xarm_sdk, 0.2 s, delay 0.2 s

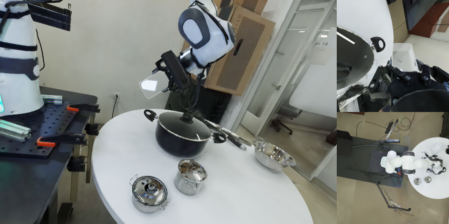R 429 181 250, -40 58 -71, -63 39 67, 79. Camera 278 -511 411, 30 88 -37, 94 -20 28
arm.set_servo_cartesian([428.7, 181.0, 249.8, 136.5, 12.5, -133.0])
arm.set_gripper_position(765)

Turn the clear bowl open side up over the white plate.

arm.set_servo_cartesian([452.5, 234.9, 215.9, 142.4, 25.0, -111.6])
arm.set_gripper_position(379)
